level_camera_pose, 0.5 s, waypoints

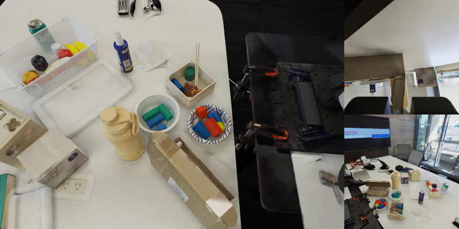R 130 616 -15, -67 54 51, -66 -11 -75, 3. Camera 723, 0 89 45, 100 0 0
R533654246433554551434489425003

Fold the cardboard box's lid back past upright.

R531655244439559553455529416000
